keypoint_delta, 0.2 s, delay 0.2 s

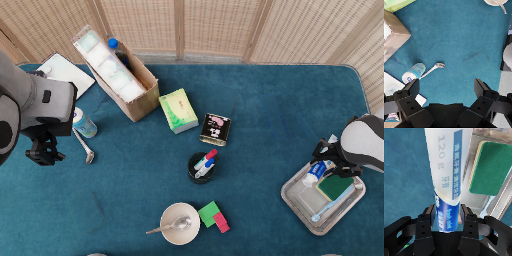R 406 748 162, -22 96 -19, 75 4 -66, 39. L -273 536 182, 0 100 0, 2 0 -100, 85. Camera 865, 2 93 36, 100 -2 0

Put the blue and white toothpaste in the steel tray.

R494523470528501474467497522 L500500500500500495500500504
